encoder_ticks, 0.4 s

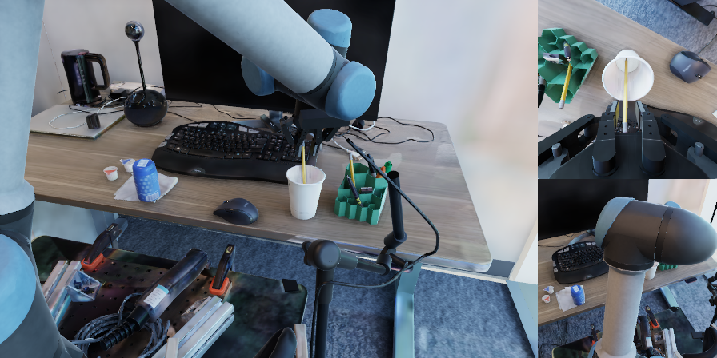R joints -220 -69 106 -135 -73 115, 594 -222 169, 29 14 -95, -44 90 0, 25. Camera -167 -359 561, 82 24 -53, 28 -96 0
-450,1268,3250,512,1220,3360,25

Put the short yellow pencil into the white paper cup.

-450,1245,3233,553,1220,3360,25
